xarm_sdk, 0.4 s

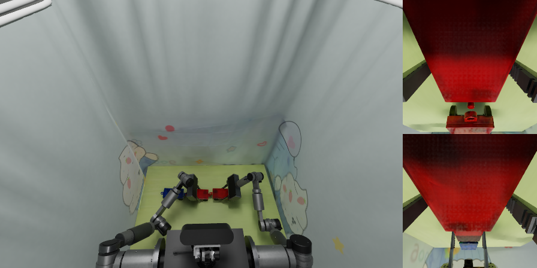R 415 -153 61, 2 47 -88, -100 6 1, 75. L 426 20 36, -2 -34 -94, 100 -6 0, 75. Camera -62 15 1271, 66 -2 -75, -3 -100 0
right.set_servo_cartesian([415.4, -153.3, 61.1, 179.6, 28.3, -93.5])
right.set_gripper_position(693)
left.set_servo_cartesian([425.9, 19.7, 36.2, -180.0, 20.0, 86.3])
left.set_gripper_position(697)

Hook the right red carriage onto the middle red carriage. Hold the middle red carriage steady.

right.set_servo_cartesian([416.2, -158.5, 59.0, 179.7, 27.9, -94.0])
right.set_gripper_position(553)
left.set_gripper_position(553)
